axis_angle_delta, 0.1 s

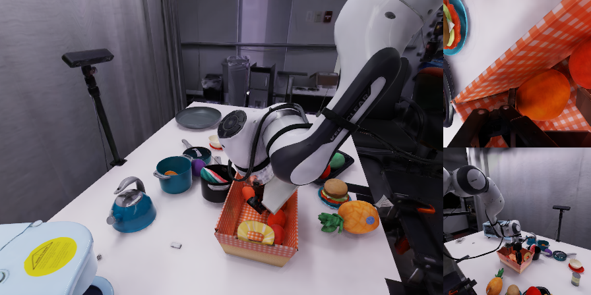R 527 -27 34, -31 -40 -86, 50 70 -51, 68. Camera 518 512 525, 27 -81 -51, -95 -32 0

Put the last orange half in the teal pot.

position: -0.3 -0.3 -0.3; rotation: -0.19 -0.90 0.38 0.8; gripper: 6.4
